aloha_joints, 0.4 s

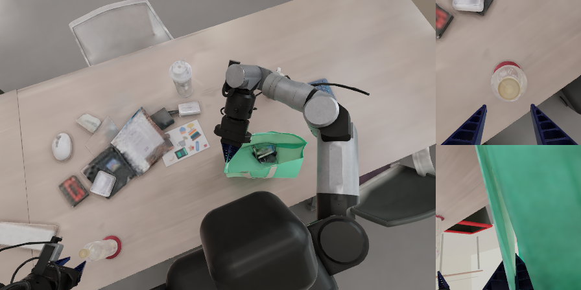R joints 84 -170 -84 -62 -153 93 -24, 306 -95 259, -58 43 -69, -65 -75 8, 5. L joints -80 144 -101 -121 125 51 144, 191 460 257, 30 -22 -93, -57 -82 1, 50. Camera 130 14 1119, 26 -11 -96, -38 -92 0
[-1.403, 2.516, -1.757, -2.109, 2.190, 0.883, 2.521, 0.49, 1.472, -2.965, -1.460, -1.084, -2.666, 1.621, -0.414, 0.05]

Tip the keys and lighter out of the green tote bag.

[-1.515, 2.615, -1.655, -2.010, 2.225, 1.154, 2.554, 0.50, 1.354, -2.994, -1.420, -1.136, -2.555, 1.603, -0.349, 0.00]
